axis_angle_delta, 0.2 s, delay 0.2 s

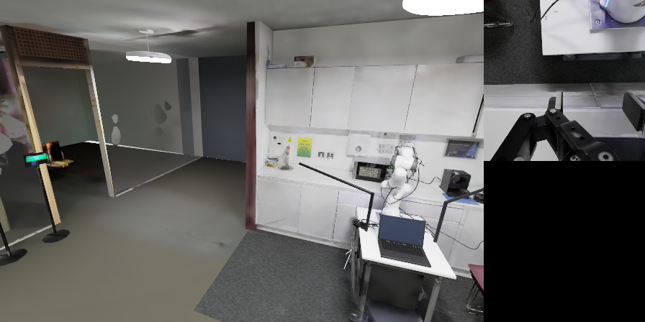R 250 -149 251, -26 -10 -96, 4 99 -12, 66. Camera -2589 581 1160, 88 36 -30, 37 -93 0

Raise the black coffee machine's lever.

position: 3.4 -6.4 1.0; rotation: 0.05 -0.98 0.19 4.5; gripper: 0.6
